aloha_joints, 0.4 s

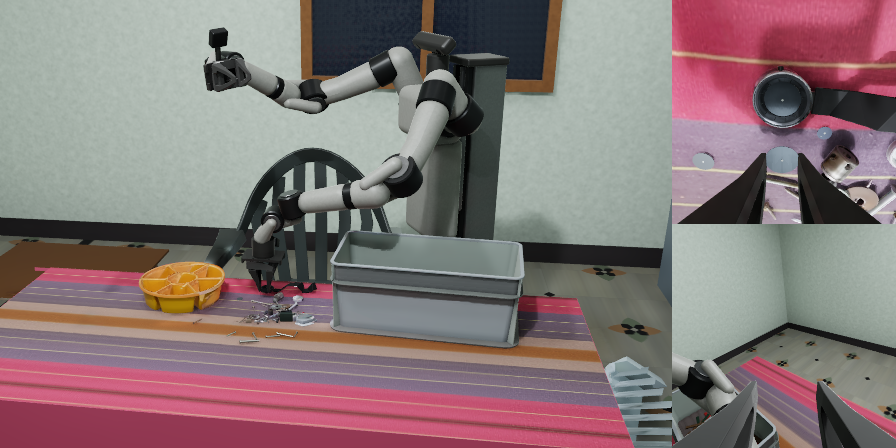R joints -60 16 -14 -75 47 34 -84, 529 43 560, -25 97 3, 96 25 -10, 37. L joints -42 25 -57 -80 -36 14 -74, 502 84 31, 1 -1 -100, -89 46 -1, 20. Camera 922 1757 829, -33 -88 -34, -94 35 0
[-0.737, 0.441, -0.988, -1.398, -0.629, 0.243, -1.283, 0.22, -1.044, 0.274, -0.237, -1.305, 0.816, 0.602, -1.464, 0.41]

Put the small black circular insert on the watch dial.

[-0.743, 0.439, -1.010, -1.430, -0.625, 0.273, -1.298, 0.18, -1.044, 0.274, -0.237, -1.305, 0.816, 0.602, -1.464, 0.42]
